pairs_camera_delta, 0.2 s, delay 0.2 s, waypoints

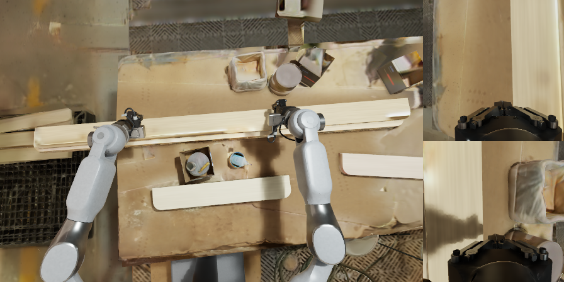R 271 -157 1003, -8 -35 93, -8 -93 -35, 0. L -304 -111 997, 8 -36 93, 7 93 36, 0. Camera 1088, 0 -14 -99

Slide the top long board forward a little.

R: position x=+6 y=-13 z=+10 rotation rx=-0.1 ry=-0.4 rz=+0.5 | L: position x=-6 y=-13 z=+10 rotation rx=-0.1 ry=-0.3 rz=-0.6
